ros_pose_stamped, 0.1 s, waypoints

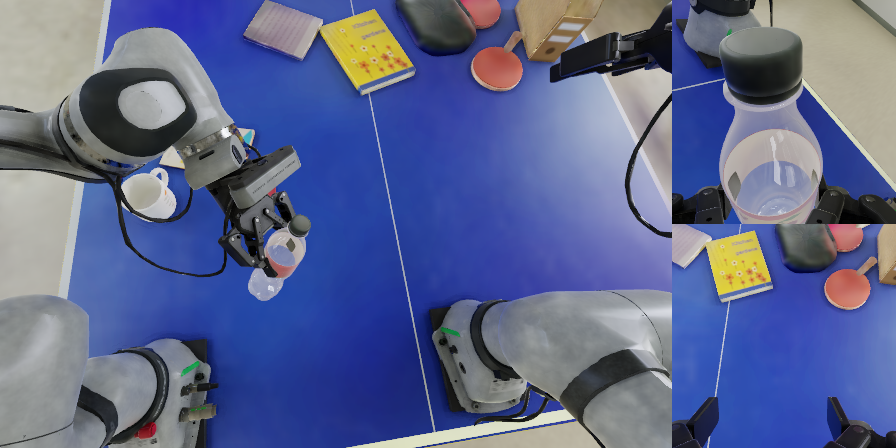R 344 -386 394, 47 -2 -88, 2 -100 3, 90. L 170 61 190, -69 -36 -62, -69 60 41, 62. Camera 57 19 706, 31 -10 -95, -13 -99 7
right_pose: {position: {x: 0.3443, y: -0.3862, z: 0.3942}, orientation: {x: 0.969, y: 0.012, z: 0.245, w: 0.013}}
right_gripper: {position: 0.0896}
left_pose: {position: {x: 0.1701, y: 0.0607, z: 0.1903}, orientation: {x: 0.447, y: -0.782, z: -0.015, w: 0.434}}
left_gripper: {position: 0.0622}

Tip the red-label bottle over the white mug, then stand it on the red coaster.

left_pose: {position: {x: 0.2235, y: 0.1933, z: 0.1985}, orientation: {x: 0.561, y: -0.696, z: -0.164, w: 0.418}}
left_gripper: {position: 0.0220}
